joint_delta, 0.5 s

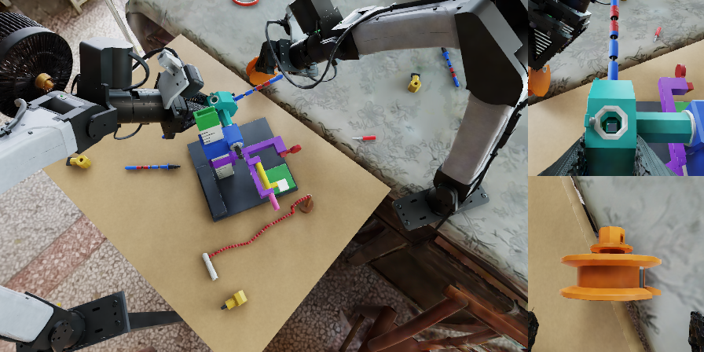R joints 26 107 66 -9 -12 35, 413 -163 77, 48 45 -76, 4 -87 -49, 94. L joints -41 101 71 -11 38 28, 288 15 180, 5 -86 -51, -100 -5 -1, 26. Camera -83 15 709, 36 -10 -93, -32 -95 -2

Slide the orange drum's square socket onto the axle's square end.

R509552519545501509501 L500500500500500500496
